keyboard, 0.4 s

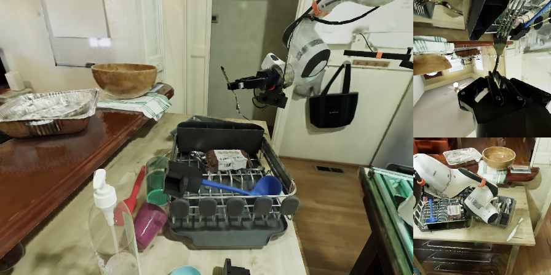R 91 159 696, -91 13 -40, 38 -16 -91, 13. Camera 452, 2 45 89, 100 -4 0

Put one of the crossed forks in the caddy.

> d13 f55 w2 x13
